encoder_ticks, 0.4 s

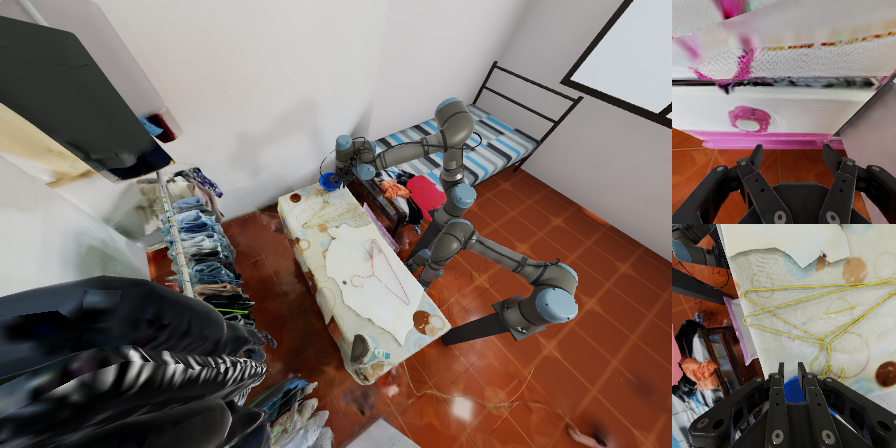R joints -108 -115 -90 -65 89 -104, 563 -612 770, 1 0 -100, 100 -7 1, 24. L joints -149 -189 -88 23 131 -64, 308 -148 200, 69 13 -71, 18 -98 0, 88. Camera 878 236 1715, -18 -53 -83, -95 30 1
825,741,1021,1307,3058,866,24,351,-98,1052,2311,3535,1320,88

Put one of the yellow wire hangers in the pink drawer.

850,579,1209,1280,3055,746,24,351,-98,1052,2311,3535,1320,88
